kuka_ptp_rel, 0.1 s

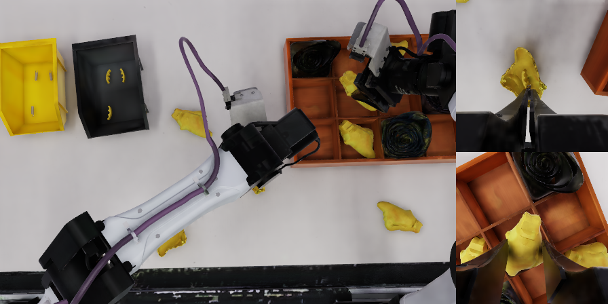R joints -5 112 86 -44 -38 -63, 435 -256 95, 32 60 -73, 90 -43 4, 41. L joints -53 127 106 -60 -15 -65, 283 -54 59, 30 2 -95, 21 -98 4, 4. Camera 155 -8 863, 19 0 -98, 0 -100 0

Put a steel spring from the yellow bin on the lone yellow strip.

R: PTP_REL {A1 0.06, A2 0.35, A3 0.20, A4 -0.46, A5 0.57, A6 -0.13}
R: GRIP(0.0)
L: GRIP(0.0)
